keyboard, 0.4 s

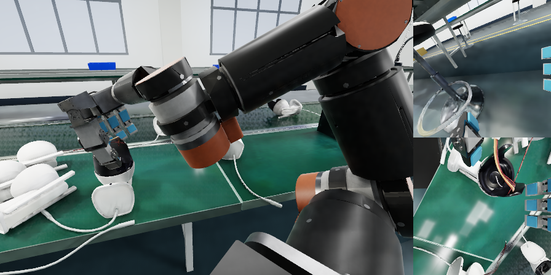R -201 219 401, 28 96 3, 19 -3 -98, 105, tips -101 -44 147, -140 -169 142, -111 -186 140, -84 -204 137. L -583 785 -151, -87 38 30, 36 7 93, 144, tips -105 36 147, -157 204 127, -127 221 126, -95 235 127. Base. Head -51 25. Camera 335, 0 41 91, 100 -1 0

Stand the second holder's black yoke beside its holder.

R> a2 r1 s2 e14 L> x1
